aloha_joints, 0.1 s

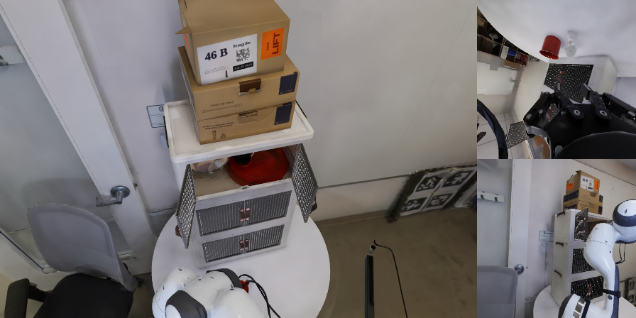R joints 11 74 28 -100 -99 83 152, 503 111 175, 43 -85 -30, 81 51 -28, 53. Camera 29 126 1492, 63 -26 -73, -39 -92 0
[0.199, 1.298, 0.481, -1.741, -1.727, 1.441, 2.649, 0.60]

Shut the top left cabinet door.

[0.111, 1.062, 0.541, -2.008, -1.714, 1.477, 2.677, 0.60]
